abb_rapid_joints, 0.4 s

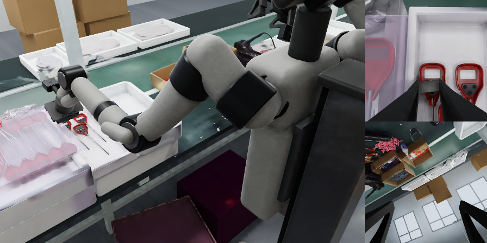R joints 48 68 127 -142 27 -40 -85, 277 -254 434, 77 3 -63, 30 86 41, 89. L joints -28 10 7 -80 8 73 -8, 629 300 127, 55 3 -83, 4 -100 -1, 27. Camera -298 552 726, 63 -53 -57, -65 -76 0
T_ROB_R: MoveAbsJ [47.6,68.5,127.1,-141.8,27.4,-40.0,-85.4], vmax, fine, tool0;
T_ROB_R: g_MoveTo 89.1;
T_ROB_L: MoveAbsJ [-28.1,10.1,6.8,-80.3,7.8,72.7,-7.7], vmax, fine, tool0;
T_ROB_L: g_MoveTo 27.5;

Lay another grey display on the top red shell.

T_ROB_R: g_MoveTo 89.0;
T_ROB_L: MoveAbsJ [-28.3,9.7,7.1,-81.1,8.2,72.2,-8.1], vmax, fine, tool0;
T_ROB_L: g_MoveTo 23.4;
